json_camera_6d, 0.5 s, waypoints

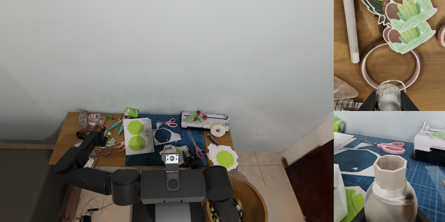R 139 296 1380, -38 -68 63, 93 -31 22, 40. L -466 253 1369, -1 56 83, 99 11 -6, 24. Camera 1354, 2 -57 -82
{"right": {"position": [0.139, 0.296, 1.380], "rotation": [-0.038, -0.663, -0.748, 0.926, -0.305, 0.224], "gripper": 0.040}, "left": {"position": [-0.466, 0.253, 1.369], "rotation": [0.124, -0.821, 0.558, 0.992, 0.110, -0.059], "gripper": 0.024}}

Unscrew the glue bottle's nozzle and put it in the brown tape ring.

{"right": {"position": [0.138, 0.299, 1.380], "rotation": [-0.028, -0.668, -0.744, 0.928, -0.294, 0.229], "gripper": 0.000}, "left": {"position": [-0.463, 0.257, 1.374], "rotation": [0.129, -0.816, 0.563, 0.992, 0.115, -0.060], "gripper": 0.000}}
